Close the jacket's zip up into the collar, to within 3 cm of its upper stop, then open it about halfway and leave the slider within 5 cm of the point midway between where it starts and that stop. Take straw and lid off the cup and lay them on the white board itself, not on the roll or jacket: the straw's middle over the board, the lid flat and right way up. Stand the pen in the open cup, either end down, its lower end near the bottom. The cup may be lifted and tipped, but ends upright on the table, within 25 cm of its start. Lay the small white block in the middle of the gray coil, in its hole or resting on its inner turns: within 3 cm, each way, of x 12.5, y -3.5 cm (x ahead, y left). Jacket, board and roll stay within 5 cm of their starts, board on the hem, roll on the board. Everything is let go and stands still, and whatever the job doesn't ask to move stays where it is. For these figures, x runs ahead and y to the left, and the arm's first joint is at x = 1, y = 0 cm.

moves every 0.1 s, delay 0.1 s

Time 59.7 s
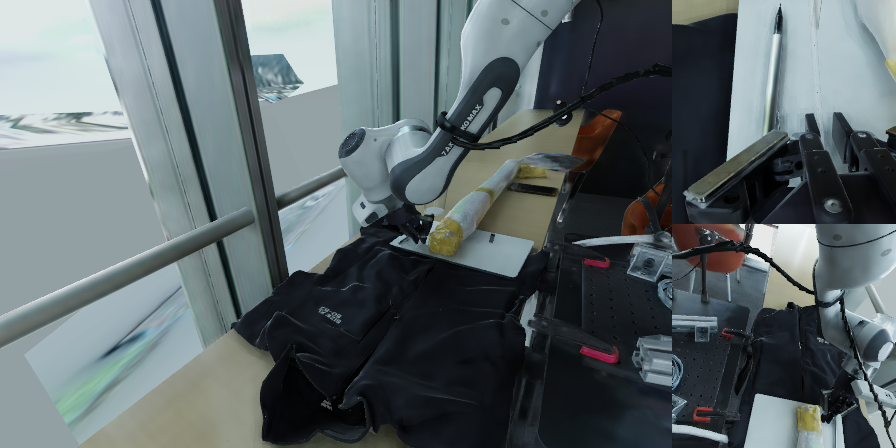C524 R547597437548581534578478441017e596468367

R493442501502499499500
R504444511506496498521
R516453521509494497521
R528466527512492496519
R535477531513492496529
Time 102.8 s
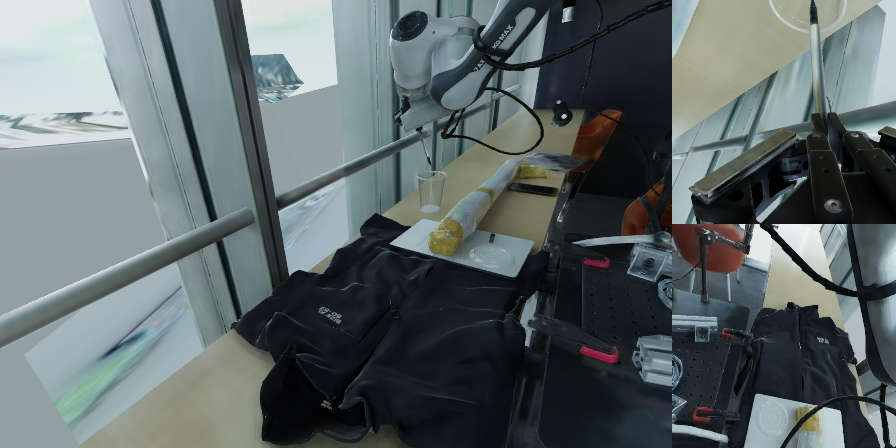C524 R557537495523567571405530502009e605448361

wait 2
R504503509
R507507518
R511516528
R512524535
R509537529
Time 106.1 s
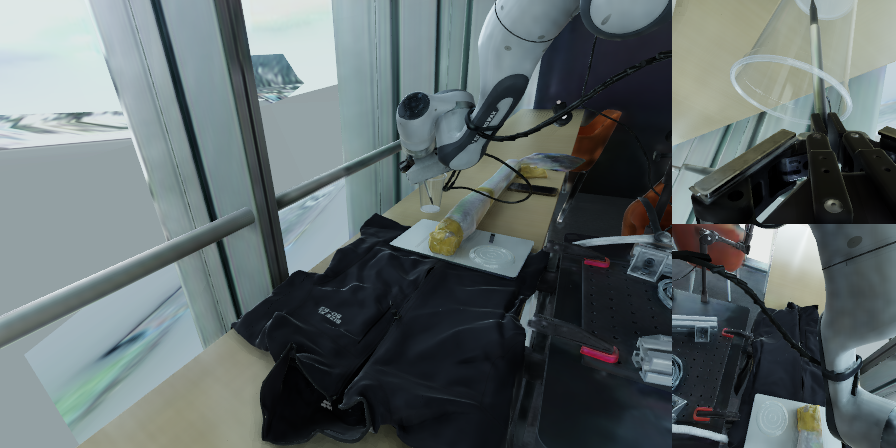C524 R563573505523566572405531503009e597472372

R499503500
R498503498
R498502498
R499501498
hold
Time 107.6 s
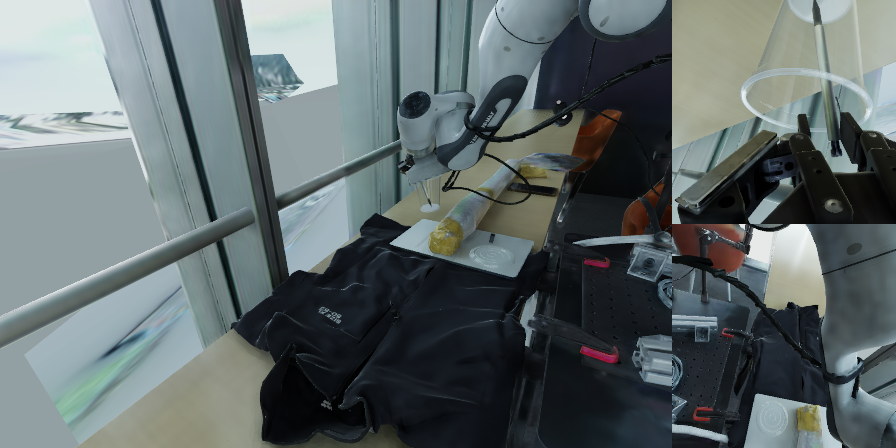C524 R562574505522567571405530502028e598473373

R501499499
R501499499
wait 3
R499492494
R497485490
R496477484
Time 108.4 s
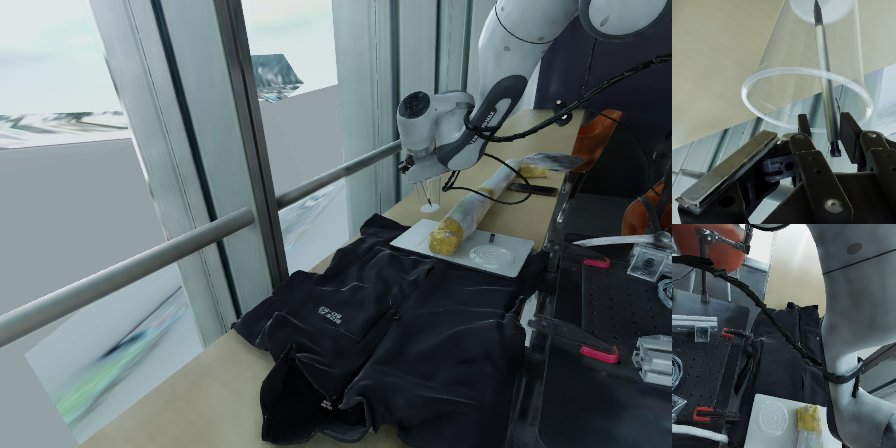C524 R562574505523567571405530502028e598471372

R497472479
R499467476500501500512
R502463475499501499512
R505457475500500499530
R506453476500500499522
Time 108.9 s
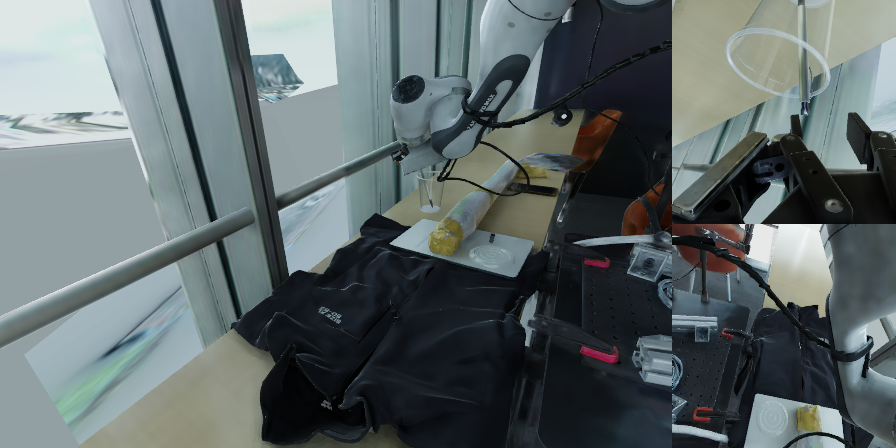C524 R557563500522567571405530502041e598464368

R507452476500500499540
R508452476499500499532
R508460478499500499532
R509468480499500499524
R510482485499500499515
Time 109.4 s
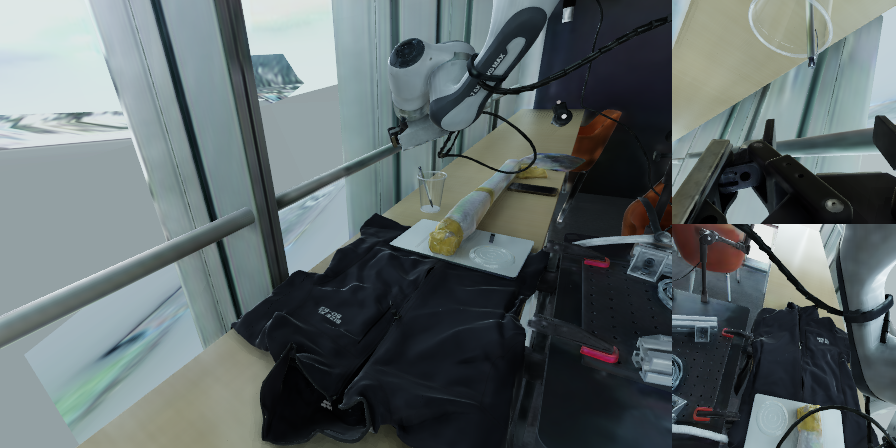C524 R556546494522567571405530502083e601453362

R511492489500500499506
R510498492
R510500494
R508499495
R507498496
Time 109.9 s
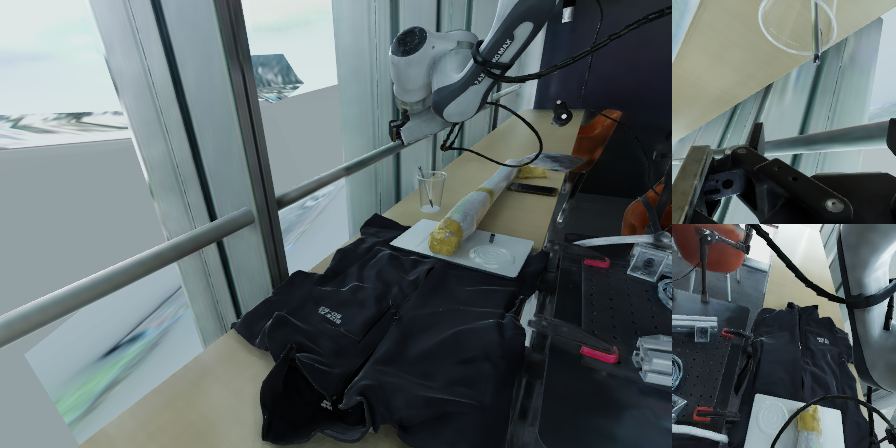C524 R557545492523567570405531502090e603450361

R505497497
R503498497
R501499499
hold
R498501501
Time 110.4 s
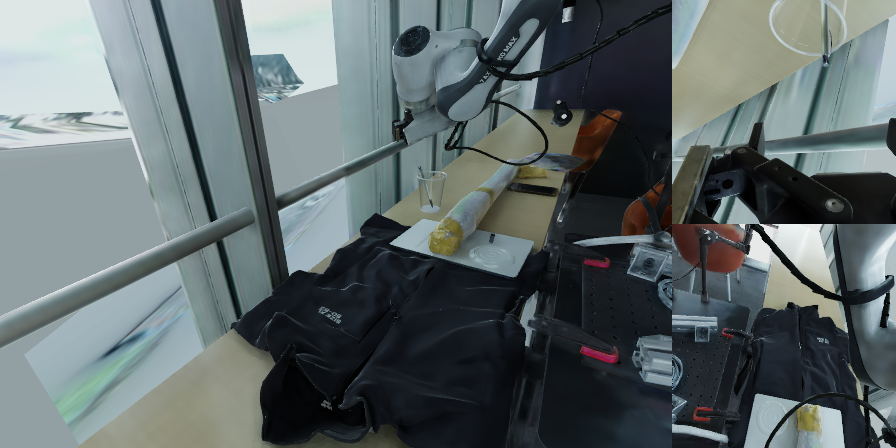C524 R559544491524567571405531502090e603449359

R498501501
R498501501
R499500502
hold
hold
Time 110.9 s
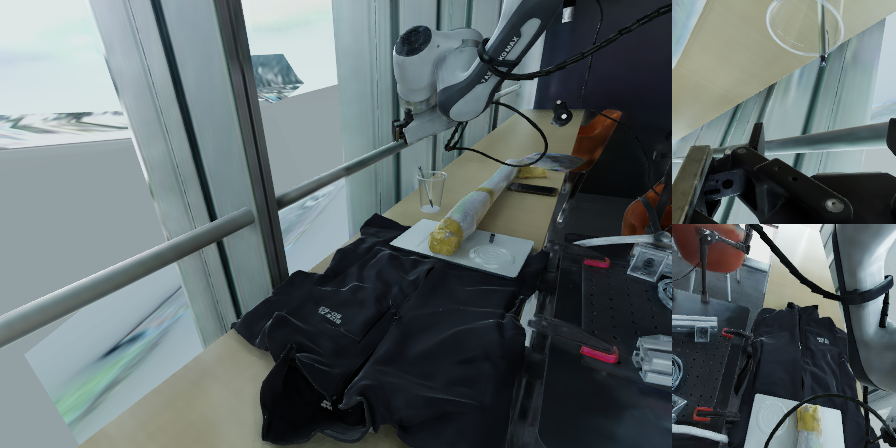C524 R558544491523567571405530502090e603449359

hold
hold
hold
hold
hold
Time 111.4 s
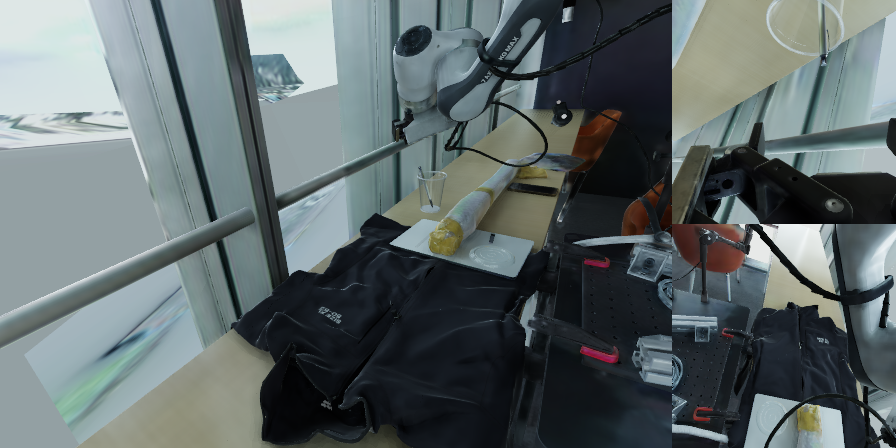C524 R559544491523567571405530502090e603449359

hold
hold
hold
hold
hold
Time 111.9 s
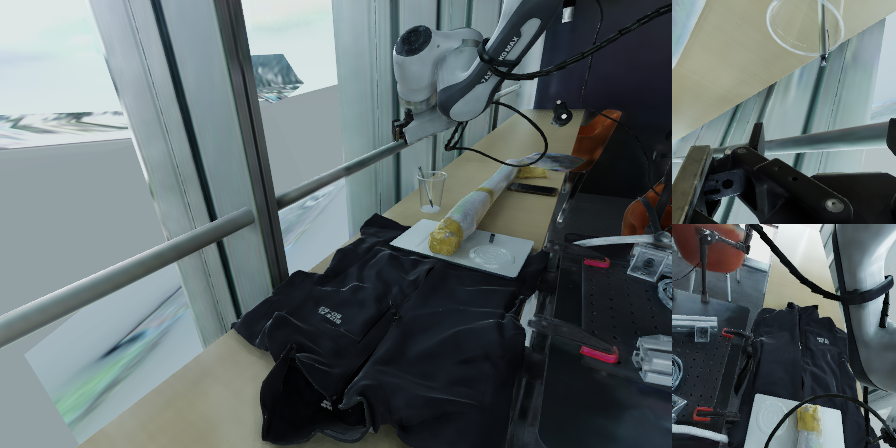C524 R559544491523567571405530502090e603449359

done
